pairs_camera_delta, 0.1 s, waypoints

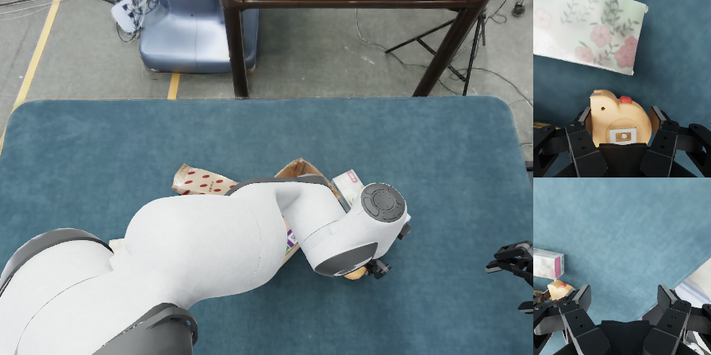R 435 197 656, -20 39 90, 58 78 -21, 74. L 211 189 850, 10 46 88, 65 64 -41, 62. Camera 888, -1 -39 -92

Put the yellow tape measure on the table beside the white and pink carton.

R: position x=-1 y=+1 z=+2 rotation rx=+0.1 ry=-0.3 rz=-0.4 grip=-1 | L: position x=+5 y=-4 z=+3 rotation rx=+1.9 ry=+0.3 rz=-0.4 grip=-40
